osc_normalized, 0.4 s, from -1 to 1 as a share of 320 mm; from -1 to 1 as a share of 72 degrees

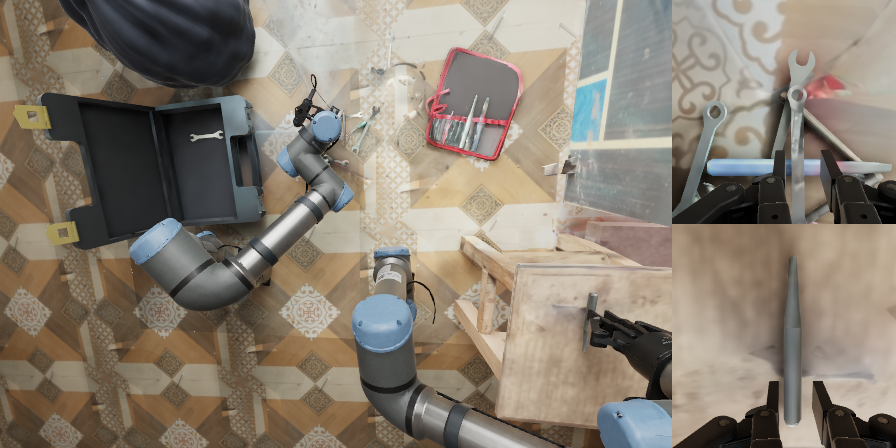R 219 -611 558, 0 0 -100, -11 99 0, 24. L 561 35 70, 8 18 -98, 91 -41 0, 25. Camera 470 -143 1175, -21 9 -97, 10 -99 -12

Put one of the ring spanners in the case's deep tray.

[0.000, 0.000, 0.000, 0.000, 0.000, 0.000, 0.45, 0.009, 0.028, -0.063, -0.089, 0.038, 0.000, 0.43]
